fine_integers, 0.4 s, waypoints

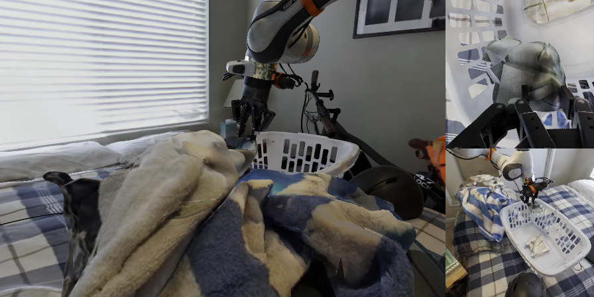R 639 -356 309, 18 -9 -98, -90 38 -20, 38. Camera 454 444 484, 30 -92 -25, -95 -31 1
63919,-35597,30856,-16680,25280,-2733,3788

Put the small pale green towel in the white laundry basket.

66506,-36412,14754,-17308,25200,-1742,63
